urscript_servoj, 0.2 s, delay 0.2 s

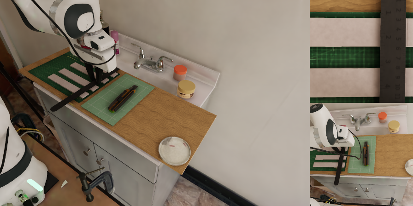R joints -5 -4 17 -155 -1 150 61, 391 79 36, 0 0 -100, -4 -100 0, 26. Camera -36 -420 533, 63 34 -70, 53 -85 7
servoj([-0.0955, -0.0649, 0.2988, -2.7005, -0.0177, 2.6261, 1.0595])
rq_move(176)

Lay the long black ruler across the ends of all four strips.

servoj([-0.0931, -0.0791, 0.2966, -2.7081, -0.0107, 2.6241, 1.0515])
rq_move(209)
